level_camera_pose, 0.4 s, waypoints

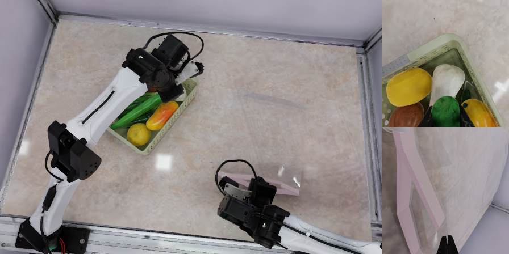R 212 854 124, 23 68 70, 15 -74 66, 1. L -41 813 396, 21 95 24, 46 12 -88, 26. Camera 920, 1 95 32, 100 -1 0
R553713281523568570515426566001 L490703349521595524546512412026

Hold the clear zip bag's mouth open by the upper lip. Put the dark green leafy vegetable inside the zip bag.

R552712281521567571516426566000 L490701349523594526546513412019
